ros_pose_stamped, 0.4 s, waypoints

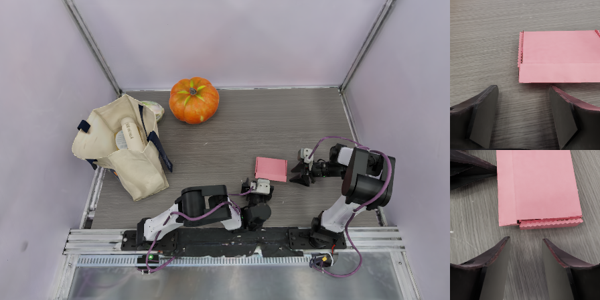R 245 -250 37, 19 86 -47, 97 -23 -1, 39. L 223 -101 26, 99 -14 -8, -14 -99 -2, 65. Camera -168 12 962, 50 1 -87, -1 -100 -2
right_pose: {position: {x: 0.2452, y: -0.2501, z: 0.0368}, orientation: {x: -0.673, y: -0.532, z: -0.400, w: 0.323}}
right_gripper: {position: 0.0395}
left_pose: {position: {x: 0.2232, y: -0.1010, z: 0.0264}, orientation: {x: 0.731, y: -0.058, z: 0.679, w: 0.040}}
left_gripper: {position: 0.0649}

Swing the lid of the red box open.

right_pose: {position: {x: 0.2453, y: -0.2502, z: 0.0367}, orientation: {x: -0.672, y: -0.532, z: -0.400, w: 0.324}}
right_gripper: {position: 0.0401}
left_pose: {position: {x: 0.2318, y: -0.0982, z: 0.0256}, orientation: {x: 0.731, y: -0.059, z: 0.679, w: 0.032}}
left_gripper: {position: 0.0647}
